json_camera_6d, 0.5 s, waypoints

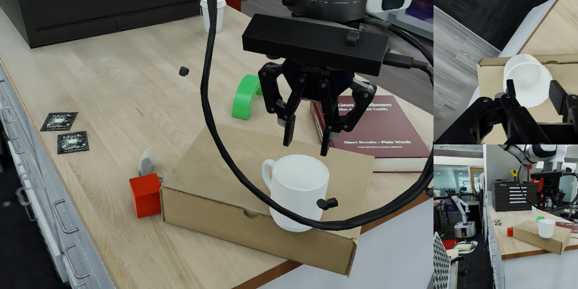R 116 -5 603, -2 84 55, -91 -25 34, 44. Camera 590, 0 -81 -58
{"arm": {"position": [0.116, -0.005, 0.603], "rotation": [-0.422, 0.491, -0.763, -0.906, -0.247, 0.343], "gripper": 0.044}}

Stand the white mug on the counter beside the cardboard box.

{"arm": {"position": [0.151, 0.007, 0.619], "rotation": [-0.379, 0.528, -0.760, -0.925, -0.219, 0.309], "gripper": 0.044}}
